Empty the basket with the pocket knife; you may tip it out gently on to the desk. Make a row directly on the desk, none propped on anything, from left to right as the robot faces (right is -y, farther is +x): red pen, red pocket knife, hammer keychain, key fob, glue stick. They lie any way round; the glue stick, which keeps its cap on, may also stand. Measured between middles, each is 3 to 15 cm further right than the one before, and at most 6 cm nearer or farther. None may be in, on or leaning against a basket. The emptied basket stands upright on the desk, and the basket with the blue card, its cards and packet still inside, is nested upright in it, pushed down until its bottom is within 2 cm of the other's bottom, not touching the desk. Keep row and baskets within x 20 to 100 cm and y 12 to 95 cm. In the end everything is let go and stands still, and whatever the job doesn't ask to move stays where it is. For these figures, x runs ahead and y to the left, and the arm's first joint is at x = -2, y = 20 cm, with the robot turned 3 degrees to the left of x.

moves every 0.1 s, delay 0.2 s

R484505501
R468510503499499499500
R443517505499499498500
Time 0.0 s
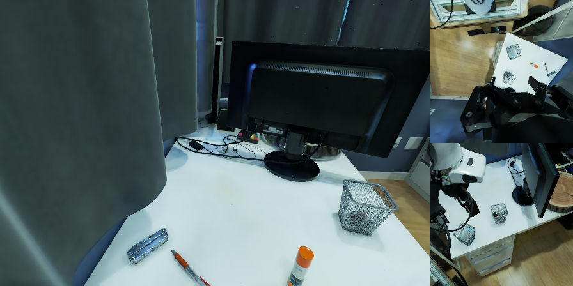C528 R632508298486599507403487479088e689442183

R425523509499499497500
R414525512498499496500
R409525514497499496500
R407527516496500497500
R406530516496500497500
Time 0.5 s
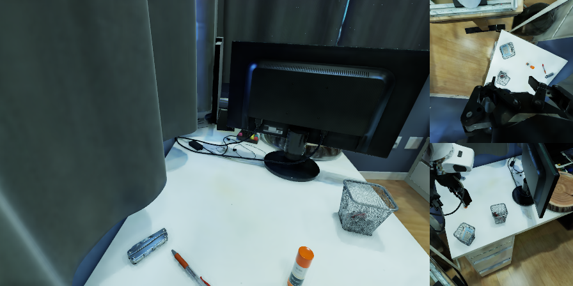C528 R613515298489599508403491477088e684436193

R408537516495500498500
R411542515496500498500
R418551516496499497492
R423557516497499497492
R430565516497500497489
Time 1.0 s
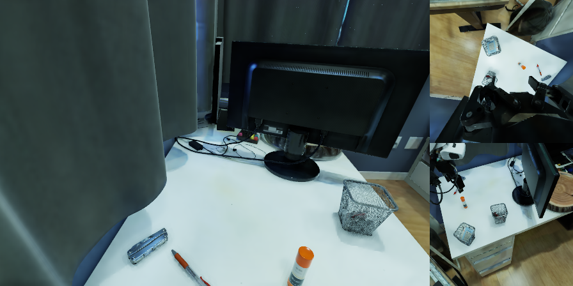C528 R582527301493600505403495475086e668428217

R434570515497500498494
R440575514497500499489
R444579513497501499493
R446581511497501499489
R447582509497501499494
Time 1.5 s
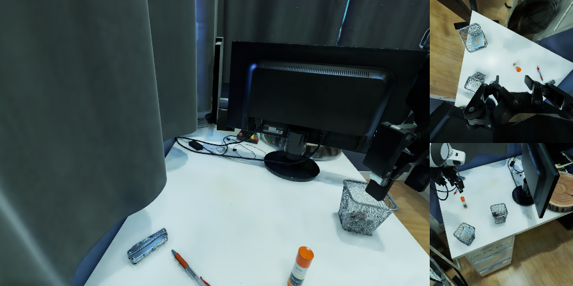C528 R562552304498600503404499472069e652431246

R452573510498501500491
R457565511499501500500
R469542511
R478522511
R486506510
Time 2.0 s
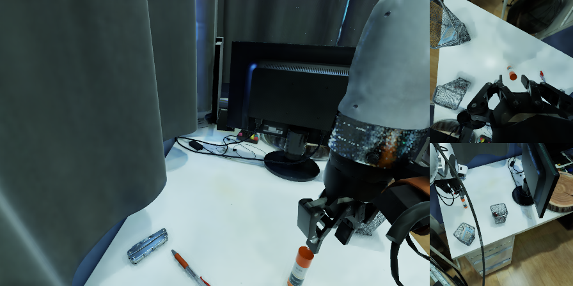C528 R548579305500600499404500472055e637444267

R491497510
R494495508
R496496507
R497498505
R499499503
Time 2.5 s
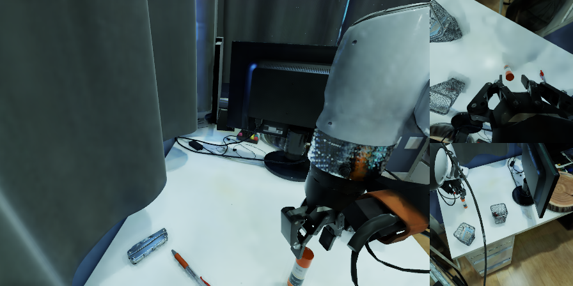C528 R544583307500600499404499472055e633449271

hold
hold
hold
hold
R499512503
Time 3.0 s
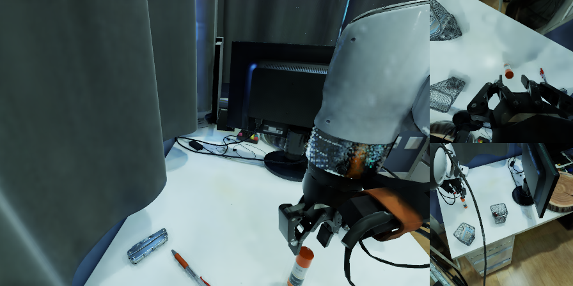C528 R544583308500600500404500473055e633449271

R499525505
R498537504
R497546502
R495549501
R494545500
R493534501
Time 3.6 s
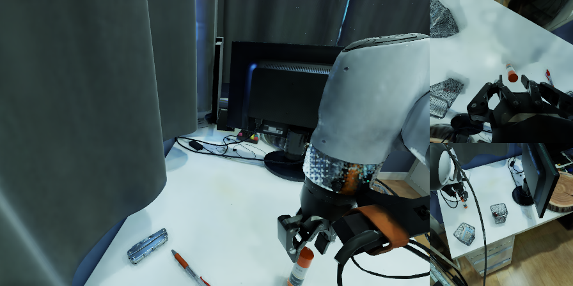C528 R545591309501600501404501473055e630453273

R495522500
R497512500
R498505500
R498502500
R498501500
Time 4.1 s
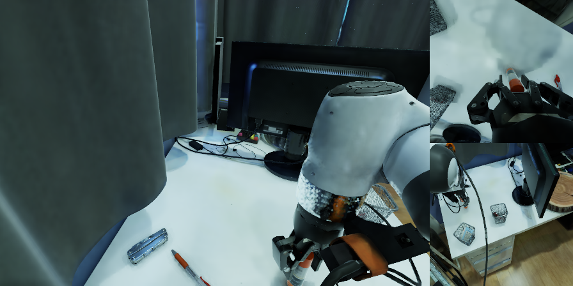C528 R545602308501600500404501473055e626459276

R498501500
R498501500500500500460
R499502500500500500460
R499502500500500500460
R499502500500500500460
R499502500499500500469
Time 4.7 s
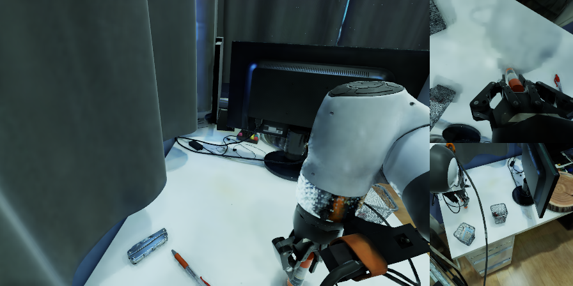C528 R544602308500600500404500473036e626459276

R500502500499500500472
R500502500499500500472
R500502500499500500472
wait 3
R501502499
R501487499
R501471499
R501472499
R503473498
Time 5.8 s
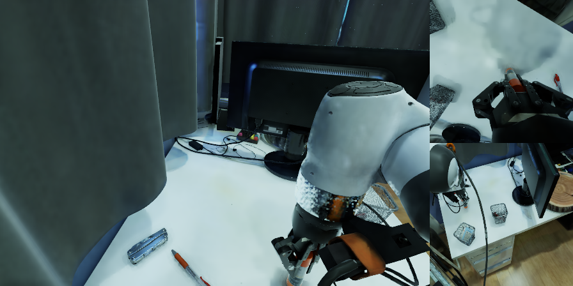C528 R544602309500600500404500473028e626459276

R505478496
R506482495
R507484494
R507485495
R507485496
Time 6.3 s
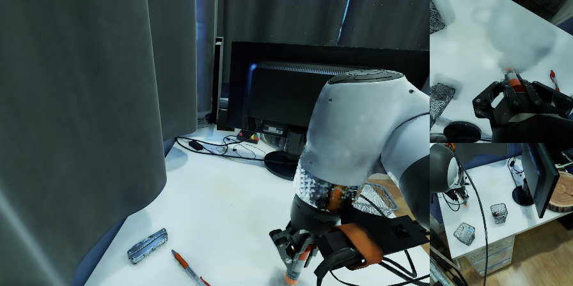C528 R542599310499600500403499474028e627458276

R506489497
R506494497
R504499498
R502502498
R500503500
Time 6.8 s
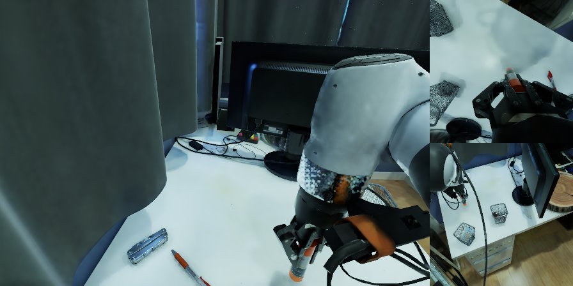C528 R544594309500600500404500473028e629455275

R498502501
R497501501
R497501501
R497501501
R497501501
R497501501
R497501501
R497501501
R504502519
R512502537
R522503563
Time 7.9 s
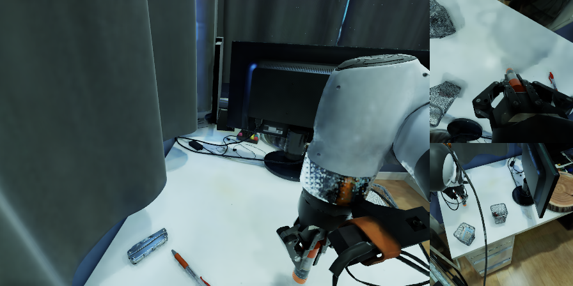C528 R545595308501600499404501473028e629455275

R530505580
R534507589
R535508590
R533509588
R530509585
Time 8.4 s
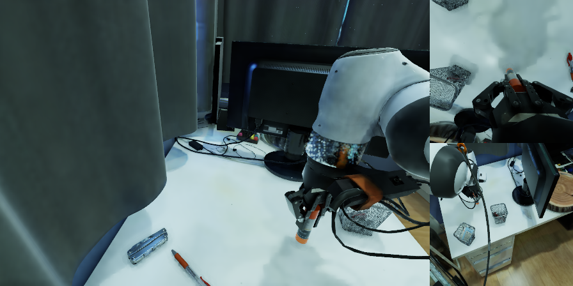C528 R555594332499600500404499473028e635457281

R521517565
R513525546
R504527523
R498524509
R496516503
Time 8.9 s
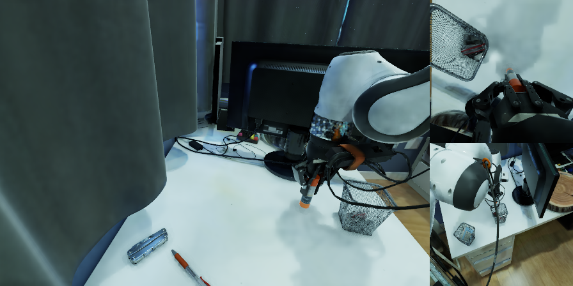C528 R568597359498600501404498473028e640464291

R497509503
R498505503
R500504503
R501504503501499498521
R501504503501499498521
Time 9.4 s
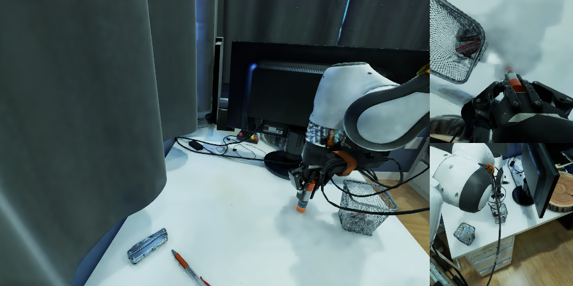C528 R567601360498600499404498473028e639468293

R501504502501499498521
R501504502501499498512
R501504503
R501504502
R501503502
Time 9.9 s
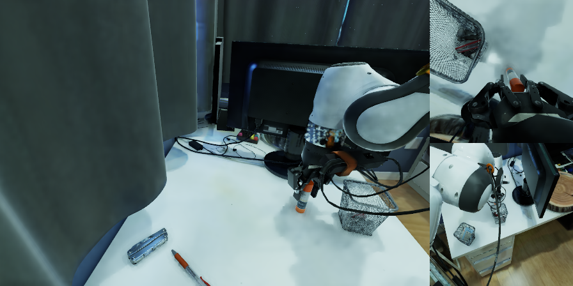C528 R567601360498600500404498473049e638468293

R501501501
R502500501
R502499501
R502499500
hold
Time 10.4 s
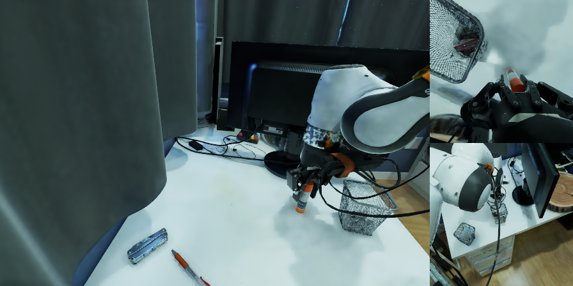C528 R566602361499600500404499472049e637469293

R501484499
R501468499
R501448499
R501432496
R508428489504505500500
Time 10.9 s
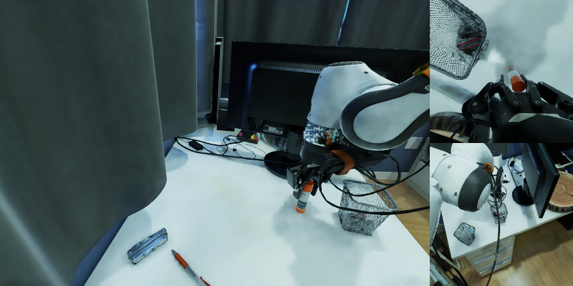C528 R567599362500600501404500472049e638468292

R516431483510509499500
R532451473520518497500
R543469467528524495500
R538484467524520498500
R536493465524520500493
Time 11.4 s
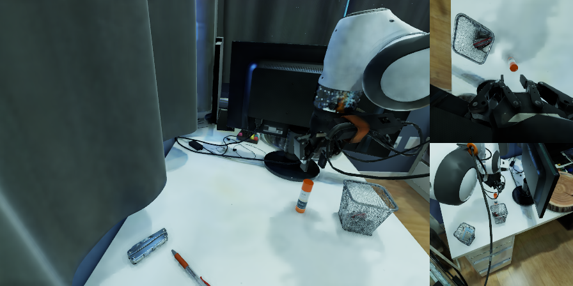C528 R569578363505599514402507481049e640455282

R529495472518516502493
R531496475521518502495
R525496478518515503500
R524497477520516503495
R525498475521518503495
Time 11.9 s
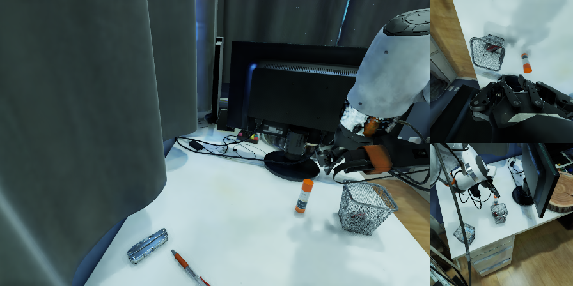C528 R580576357518589541402517506041e637445269

R520498478515514503500
R515498481508509502500
R510497486503505502500
R509496490501503502500
R509496491500502502500
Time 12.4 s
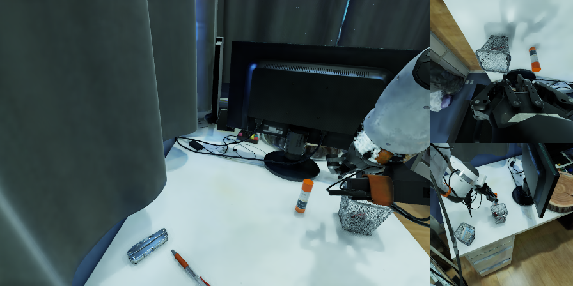C528 R585576352526579555404514524036e634443263

R508497490500502502500
R506498490
R503499491
R501500494
R499501497
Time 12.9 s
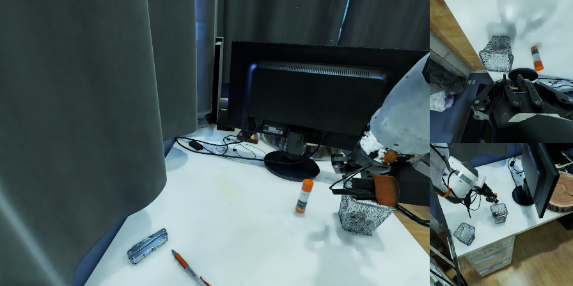C528 R587575351526579556405513527036e635442261

R498501500
R498502502
R498502502
R498502502
R498502502
R498502502
R498502502
R498502502
R498502502
R499502502
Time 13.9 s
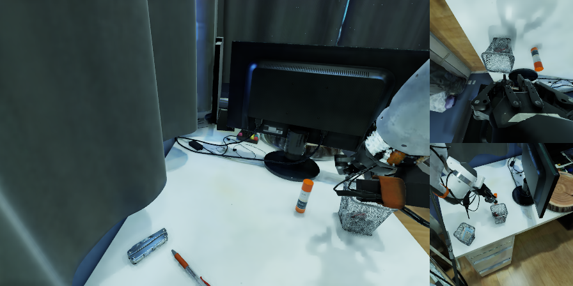C528 R588574349526579555404513527036e636441261

R499502502
R499514503
R500526505
R501535507
R501540509
R500536511
R499531512
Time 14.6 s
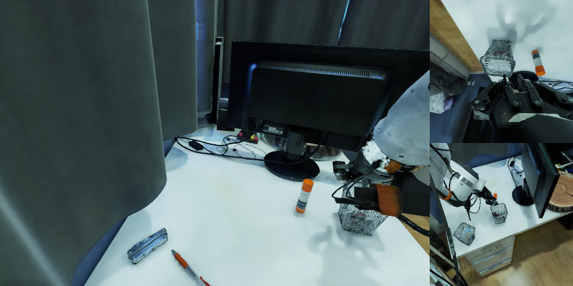C528 R588580350525579555404512526036e634444263

R498520510
R497512508
R496505505
R496501503
R497499502
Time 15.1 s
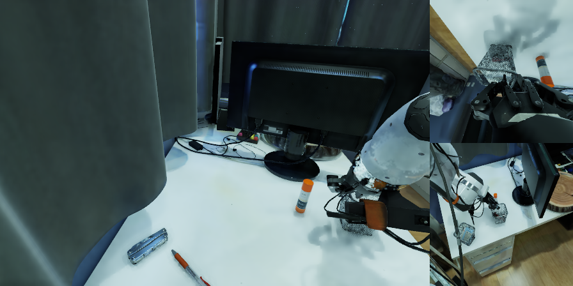C528 R589590352526579555404513526036e629449267

R498499502
R498500501500500501463
R499500501500500501463
R500501500500500500468
R501501500500500500478
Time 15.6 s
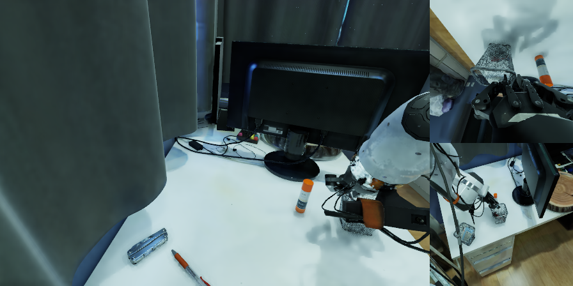C528 R589590353525579555404512526028e629450268

R500501500500500500488
R500500500500500500495
R500500500500500500495
R500500500500500500495
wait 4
R500484500
R500468500
R501469500
R502471498
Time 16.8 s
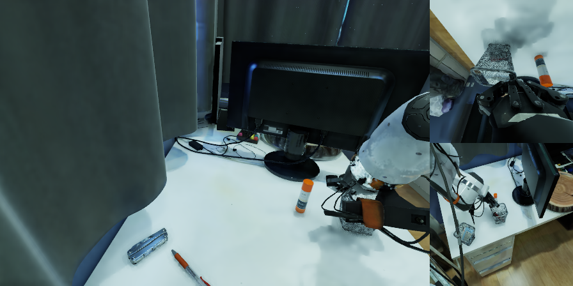C528 R588590353525579555404512526005e629450267

R504478496
R506485493
R507488492498500497495
R508489491498500497495
R507489493499500497495
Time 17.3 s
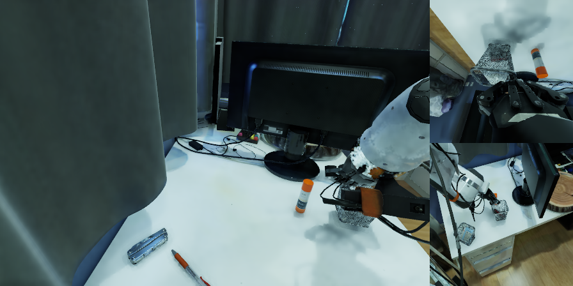C528 R587585355523579556404509527005e631448266

R505490494
R503493497
R502497499
hold
R500503501
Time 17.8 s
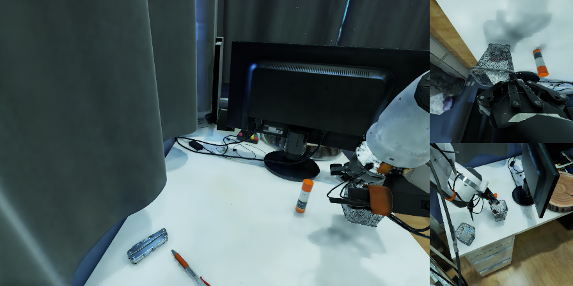C528 R589582353525579556404512526005e632445265

R499503502
R498502502
R498502502
R498502502
R498502502
R498502502
R498502502
R495504494496491494495
R492506486492483488495
R488508477486473481495
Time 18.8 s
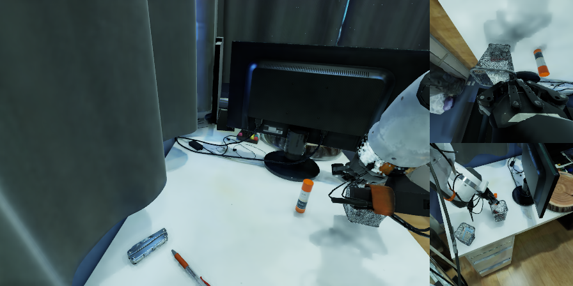C528 R589582352526579555404513526005e633445264

R487509470483467477495
R486509467481463474495
R487509466481461473495
R487509467480461472495
R487509468480460472495
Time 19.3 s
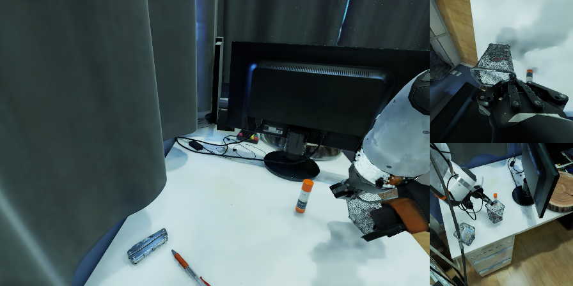C528 R584585343527583549409538485005e632445264

R485510470480460471495
R484510471480460471495
R483511472480460472495
R482512473480460472495
R481513474480461472495
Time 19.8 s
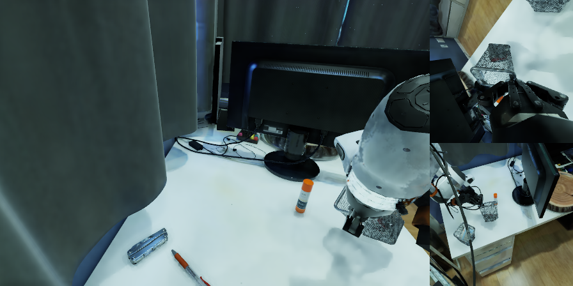C528 R578588329533585542448553433005e630447264

R480514475480461472495
R478514476481461471495
R476515477481461471495
R475515477481461471495
R474515477482462472495
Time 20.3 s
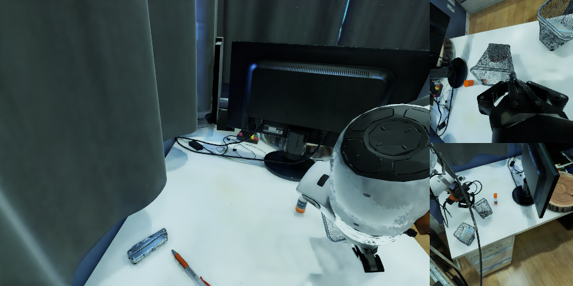C528 R572592317543582538508539408005e623452265

R477515481486467472495
R479515485491472471495
R484513494499482473495
R488512501507490476495
R493510508511495480495
